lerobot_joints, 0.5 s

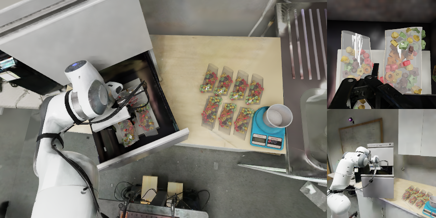R joints -8 25 20 -93 -13 91 -8, 550 55 193, -39 -16 -91, -39 92 0, 82. Camera 438 -208 952, 24 12 -96, 3 -99 -11
{"j1.pos": -8.5, "j2.pos": 25.1, "j3.pos": 20.5, "j4.pos": -92.6, "j5.pos": -13.5, "j6.pos": 91.2, "j7.pos": -7.9, "grip.pos": 94}

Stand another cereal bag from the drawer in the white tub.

{"j1.pos": -8.1, "j2.pos": 27.5, "j3.pos": 20.0, "j4.pos": -94.2, "j5.pos": -14.4, "j6.pos": 94.7, "j7.pos": -6.8, "grip.pos": 93}
